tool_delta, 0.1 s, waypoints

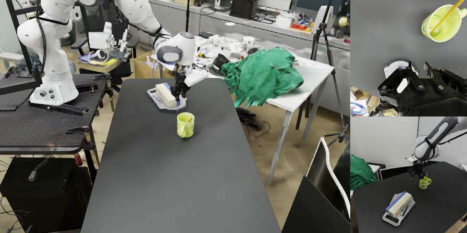R 30 740 1215, -6 99 10, -71 3 -70, 41. Camera 876, 0 58 82, 100 0 0

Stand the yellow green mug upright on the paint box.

R525512490497505489499
